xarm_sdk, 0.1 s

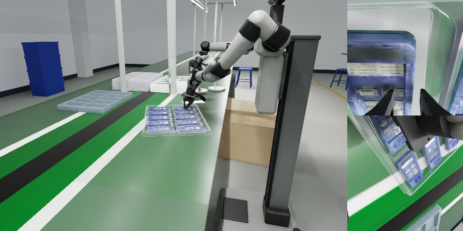R 440 -325 212, 27 59 -76, 7 78 63, 89. L 448 -188 24, 26 7 -96, -28 96 -1, 20. Camera 130 1278 477, 25 -91 -32, -96 -26 0
right.set_servo_cartesian([439.5, -325.0, 211.9, 140.5, 9.8, 167.1])
right.set_gripper_position(840)
left.set_servo_cartesian([448.2, -187.6, 24.5, -179.6, 15.3, -163.4])
left.set_gripper_position(193)

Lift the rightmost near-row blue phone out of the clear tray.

right.set_servo_cartesian([439.5, -325.2, 212.1, 140.5, 9.8, 167.1])
left.set_servo_cartesian([446.4, -187.2, 22.5, -179.8, 15.3, -163.8])
left.set_gripper_position(195)
